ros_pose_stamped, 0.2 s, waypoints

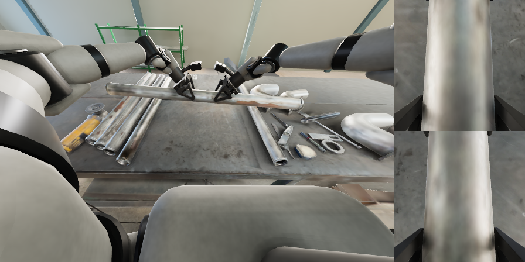R 552 -41 200, 2 69 -73, 100 -7 -3, 56. L 559 70 202, -6 -61 -79, -100 6 2, 56. Base. Camera 64 59 462, 70 -2 -72, 0 -100 2
right_pose: {position: {x: 0.5516, y: -0.0409, z: 0.1998}, orientation: {x: -0.682, y: -0.630, z: -0.260, w: 0.263}}
right_gripper: {position: 0.0563}
left_pose: {position: {x: 0.5590, y: 0.0698, z: 0.2024}, orientation: {x: 0.652, y: -0.685, z: 0.214, w: 0.244}}
left_gripper: {position: 0.0565}
base: {forward: 0.0000, left: 0.0000, turn_left: 0.000}

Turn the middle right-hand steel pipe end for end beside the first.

right_pose: {position: {x: 0.5515, y: -0.0439, z: 0.1939}, orientation: {x: -0.686, y: -0.630, z: -0.255, w: 0.259}}
right_gripper: {position: 0.0731}
left_pose: {position: {x: 0.5607, y: 0.0664, z: 0.2176}, orientation: {x: 0.645, y: -0.687, z: 0.227, w: 0.245}}
left_gripper: {position: 0.0149}
